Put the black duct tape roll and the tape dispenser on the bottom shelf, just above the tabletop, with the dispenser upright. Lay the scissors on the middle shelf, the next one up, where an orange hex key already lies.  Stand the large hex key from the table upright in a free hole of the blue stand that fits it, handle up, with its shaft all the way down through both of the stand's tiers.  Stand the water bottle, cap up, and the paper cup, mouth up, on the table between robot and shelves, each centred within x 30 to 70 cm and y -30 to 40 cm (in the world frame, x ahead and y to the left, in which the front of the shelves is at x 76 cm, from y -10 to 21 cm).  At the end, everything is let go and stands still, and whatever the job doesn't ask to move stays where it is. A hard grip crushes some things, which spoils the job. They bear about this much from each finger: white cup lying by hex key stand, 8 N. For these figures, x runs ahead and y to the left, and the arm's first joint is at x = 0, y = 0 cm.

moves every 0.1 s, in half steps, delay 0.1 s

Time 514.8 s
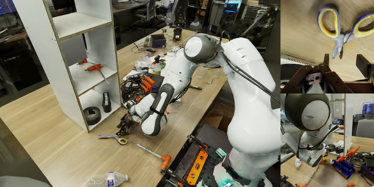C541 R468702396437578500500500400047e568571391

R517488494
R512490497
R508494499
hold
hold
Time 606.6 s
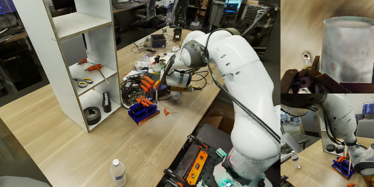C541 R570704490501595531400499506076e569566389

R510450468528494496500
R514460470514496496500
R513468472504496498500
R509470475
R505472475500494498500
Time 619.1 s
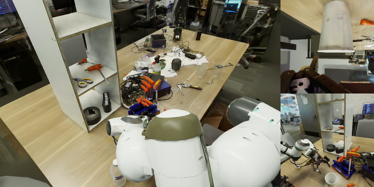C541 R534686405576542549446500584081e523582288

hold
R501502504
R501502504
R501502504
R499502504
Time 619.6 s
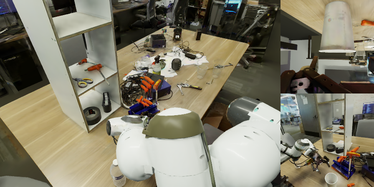C541 R534686405576543549446500584081e523581288

R499502504
R499502504
R499502504
R499502504
R499502504
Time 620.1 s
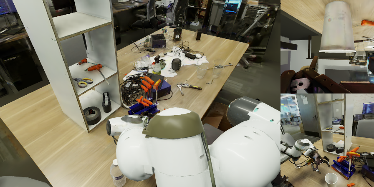C541 R534686405576543548446500584081e523581288

R499502504
R498502502
R496502502
R496502502
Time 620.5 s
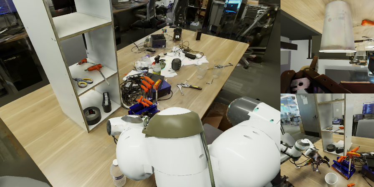C541 R534686405576543548446501584081e523581288

done
